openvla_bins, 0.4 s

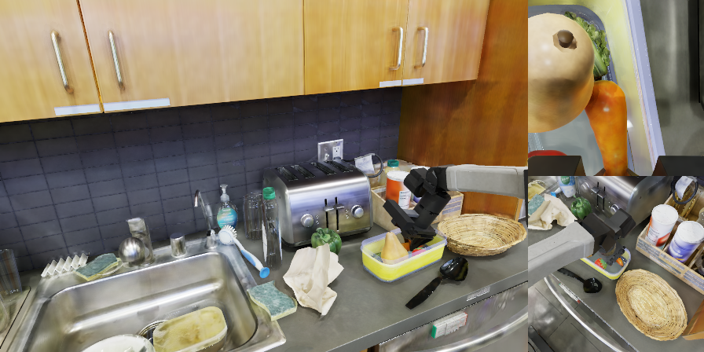R 434 204 896, -31 81 49, -24 -57 79, 18. Camera 532, -6 -94 -33

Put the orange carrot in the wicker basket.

127 78 113 148 125 132 0
